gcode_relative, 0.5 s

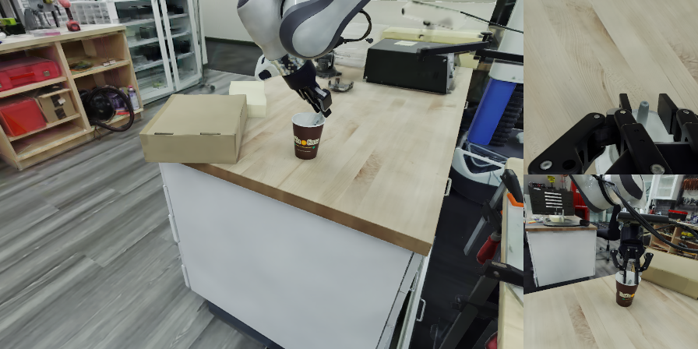R 582 -90 124, -27 -54 -80, -89 46 0, 32. Camera 286 629 434, 47 -68 -56, -83 -56 -2

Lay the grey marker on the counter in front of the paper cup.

G91 G1 X-1.0 Y0.5 Z2.5 A0.2 B0.2 C0.0 S0.0
